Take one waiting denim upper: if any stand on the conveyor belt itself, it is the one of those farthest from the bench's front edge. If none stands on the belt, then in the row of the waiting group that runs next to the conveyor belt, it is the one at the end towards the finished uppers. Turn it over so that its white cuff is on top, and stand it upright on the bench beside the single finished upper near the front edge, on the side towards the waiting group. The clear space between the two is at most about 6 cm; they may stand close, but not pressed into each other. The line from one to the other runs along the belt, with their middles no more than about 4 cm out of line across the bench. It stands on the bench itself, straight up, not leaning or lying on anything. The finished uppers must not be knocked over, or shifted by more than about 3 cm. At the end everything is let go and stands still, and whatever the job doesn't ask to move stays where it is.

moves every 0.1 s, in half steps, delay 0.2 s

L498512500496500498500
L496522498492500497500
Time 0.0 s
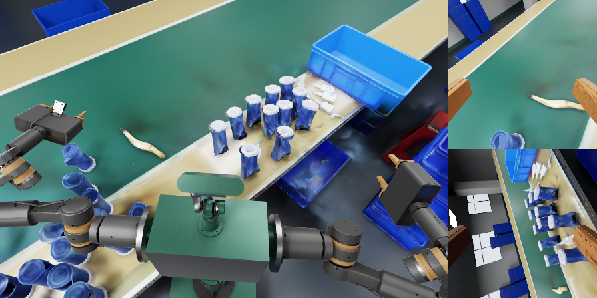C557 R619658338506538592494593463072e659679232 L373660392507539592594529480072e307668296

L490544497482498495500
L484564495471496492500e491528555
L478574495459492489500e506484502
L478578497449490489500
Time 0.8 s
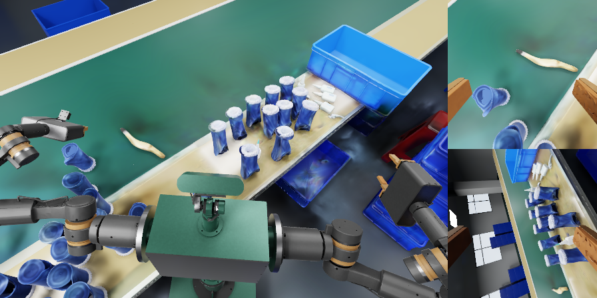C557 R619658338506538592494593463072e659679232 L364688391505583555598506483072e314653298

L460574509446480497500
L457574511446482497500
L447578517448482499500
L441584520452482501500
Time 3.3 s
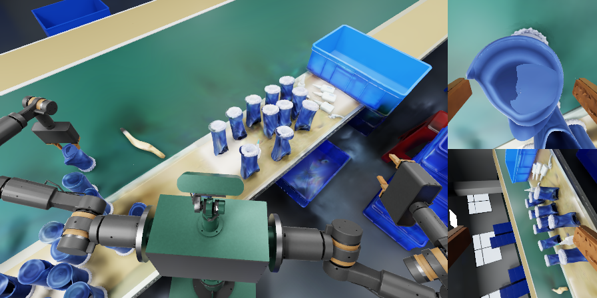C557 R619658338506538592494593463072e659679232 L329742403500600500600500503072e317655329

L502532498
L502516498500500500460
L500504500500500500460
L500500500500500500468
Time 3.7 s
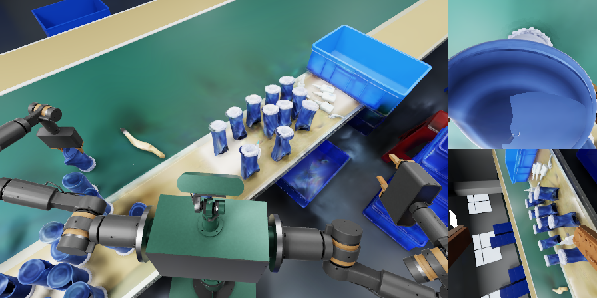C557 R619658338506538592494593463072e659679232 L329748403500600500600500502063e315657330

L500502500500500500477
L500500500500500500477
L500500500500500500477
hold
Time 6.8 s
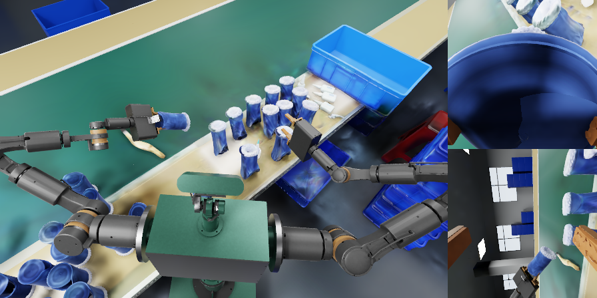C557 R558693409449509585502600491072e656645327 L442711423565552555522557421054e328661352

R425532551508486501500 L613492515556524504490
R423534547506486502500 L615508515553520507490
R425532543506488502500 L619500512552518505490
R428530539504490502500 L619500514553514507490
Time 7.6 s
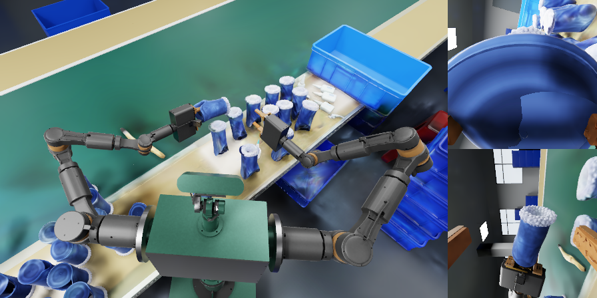C557 R532703425436501577501600499072e637652355 L491705432577508564501599487054e356691383

R492504504 L568494506518502503490
R498502502e504510504 L540498505510500501490
L520500499
L506500498
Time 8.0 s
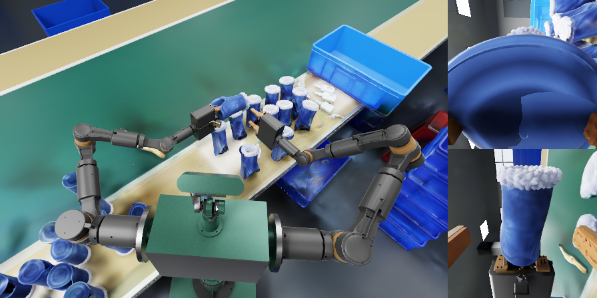C557 R530703426436501577500600500072e635653358 L504704434577501564500600499054e370693388

hold
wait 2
R493502508
R485502515
R470504534
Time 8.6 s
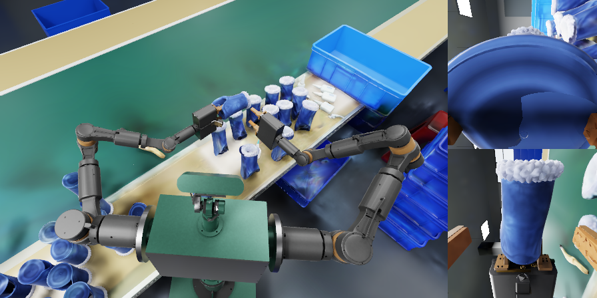C557 R529703427436500577500600500072e633654359 L504704434577500564500600500054e371694388

R457508551
R452506557
R451502555
R461500543
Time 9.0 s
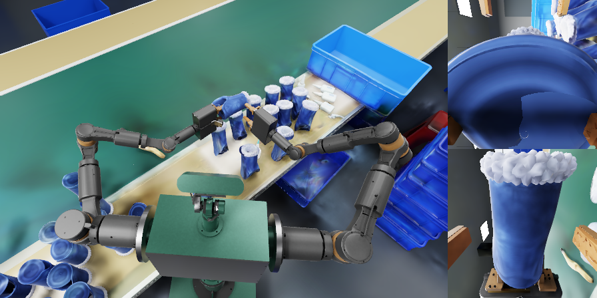C557 R520704438436500577501600500072e626656364 L504704434577500564500600500053e371694388

R470500532
R477500523
R483500519
R491500511502498500460
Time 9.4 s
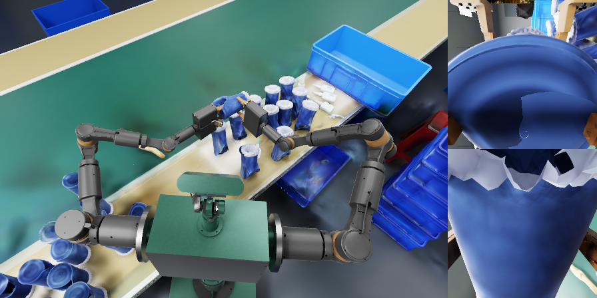C557 R514704445436500577501600500072e620658368 L504704434577500564500600500053e371694388

R496500502502498500460
R500500500500500500467
R500500500500500500475
R500500500500500500475
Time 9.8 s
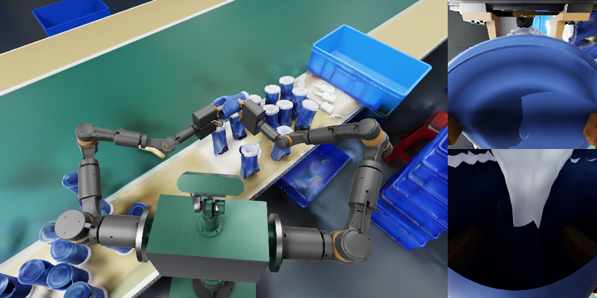C557 R513704446436500577500600501056e619659369 L504704434577501564500600499053e371694388

R500500500500500500475
L500500500500500500520
L498500500500500500520
R514498499 L492500495500500500514
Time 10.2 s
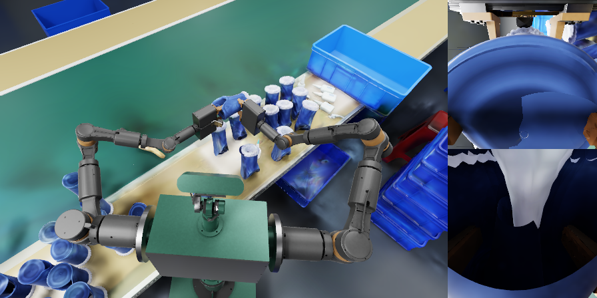C557 R513704446436500577501600501056e619659369 L504704434577501564500600499059e371694388

R528498500 L485500489
R560494500507500492490 L475500478
R584492499515498483490 L466500470
R604490499522494475490 L458500463
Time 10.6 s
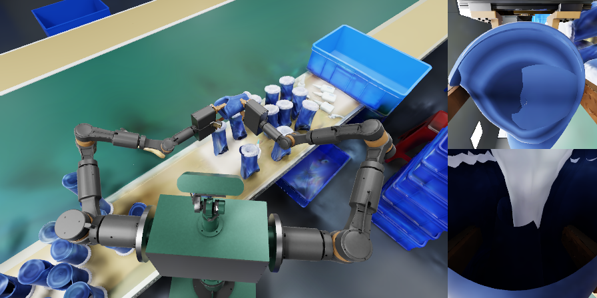C557 R520704445435500576503600503056e625658365 L501704430577501563500600499072e368694387

R616488499530494468490 L449500461
R616486499536494464490 L462502470
R610488501536492462490 L477500483
R608488501538492462490 L490500493
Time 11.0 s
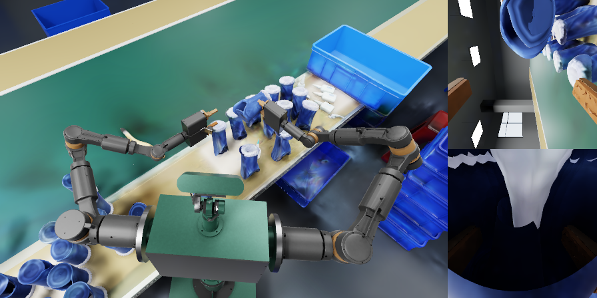C557 R545702444430500571529591529056e640653354 L491704423577501564500600499072e360694385

R606488499540494461490
R602490500542492463490
R602490500542492463490
R604498499542492463490
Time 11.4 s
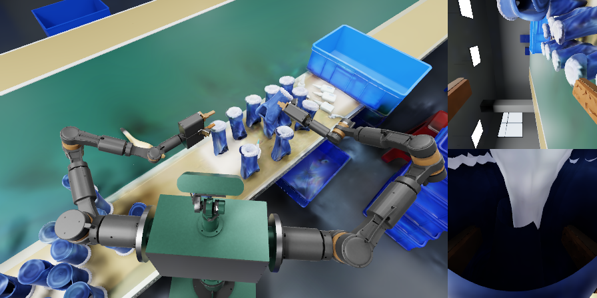C557 R568700444425500566550566556056e648651344 L491704422577501563500600499072e358694384

R604504501542492465490e511502487
R605526505542494465490e508516503
R603546508540494467490
R581576509536492472490
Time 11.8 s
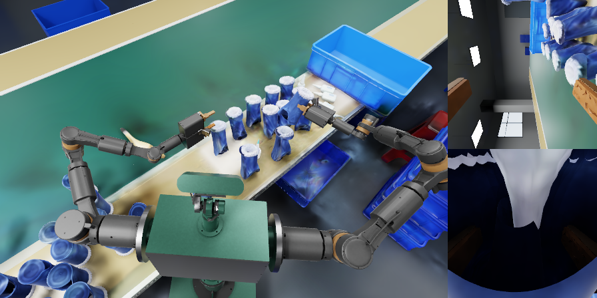C557 R587701444421499562558533575056e651654343 L491704422577501563500600499072e358694384

R563604512532494474490
R535622516519498485490
R509634515504498496490
R493618514e468578560
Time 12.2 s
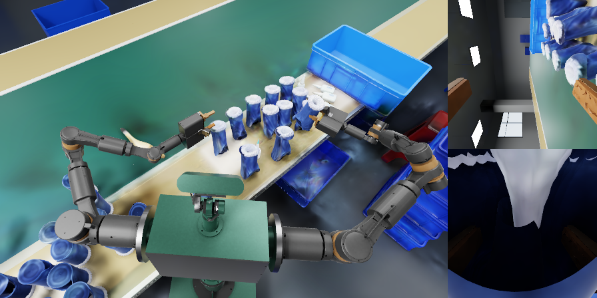C557 R602721446419500559559503581056e652667350 L491704422577501563500600499072e358694384

R485600511e465566548
R486570505
R490542505
R496518502
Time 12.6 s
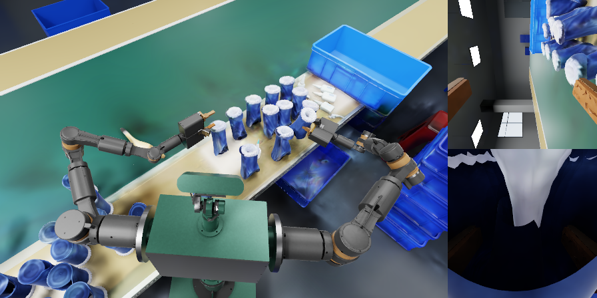C557 R599743449418501558558504582056e647681360 L491704422577501563500600499072e358694384

hold
hold
hold
R498506502
